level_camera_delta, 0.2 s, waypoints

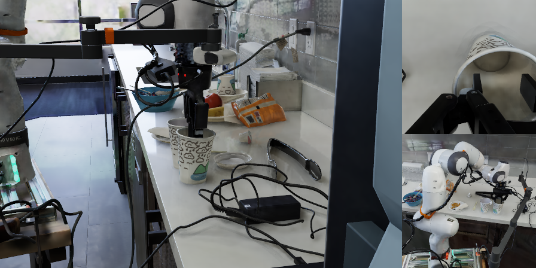R -15 322 1142, 0 100 0, -23 0 97, 46. Camera 424, 0 26 96, 100 1 0

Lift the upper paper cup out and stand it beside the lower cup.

R499499502500500500501
